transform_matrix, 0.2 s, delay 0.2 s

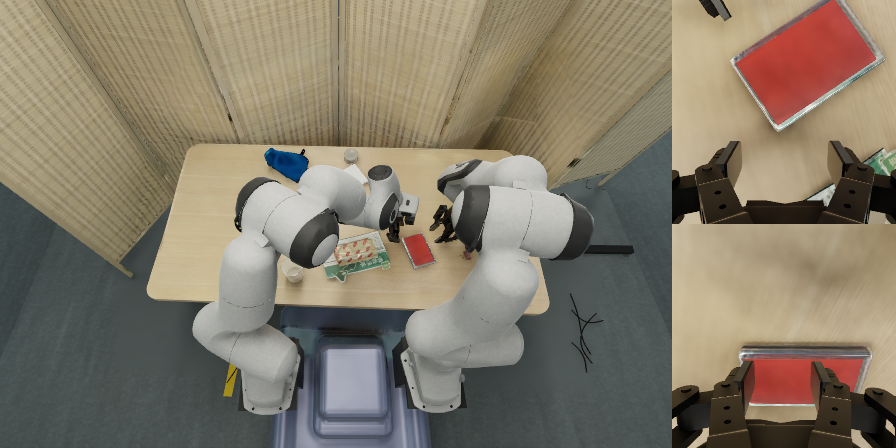R 400 -316 68, -11 40 -91, -97 -26 0, 40. L 411 -183 71, -9 -29 -95, -95 30 0, 60. Camera -141 31 1173, 47 1 -88, -1 -100 -1
right matrix: 0.239 -0.965 -0.105 0.400 -0.877 -0.261 0.404 -0.316 -0.417 -0.004 -0.909 0.068; gripper: 0.040
left matrix: -0.290 -0.953 -0.089 0.411 -0.908 0.304 -0.288 -0.183 0.302 -0.003 -0.953 0.071; gripper: 0.060

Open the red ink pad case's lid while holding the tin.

right matrix: 0.254 -0.960 -0.115 0.407 -0.879 -0.279 0.386 -0.322 -0.403 0.003 -0.915 0.036
left matrix: -0.284 -0.955 -0.089 0.409 -0.912 0.298 -0.282 -0.197 0.296 0.001 -0.955 0.041
